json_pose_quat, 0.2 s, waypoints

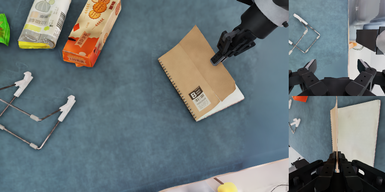R 496 -268 106, -14 63 -77, 15 -75 -64, 4. L 320 250 287, -5 1 -100, -100 1 5, 85. Camera 95 15 834, 42 -10 -90, -23 -97 0
{"right": {"position": [0.496, -0.268, 0.106], "rotation": [0.339, -0.935, -0.093, 0.043], "gripper": 0.004}, "left": {"position": [0.320, 0.250, 0.287], "rotation": [0.016, 0.705, -0.709, -0.020], "gripper": 0.085}}

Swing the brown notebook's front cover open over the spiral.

{"right": {"position": [0.473, -0.236, 0.131], "rotation": [0.189, -0.977, -0.089, 0.030], "gripper": 0.000}}
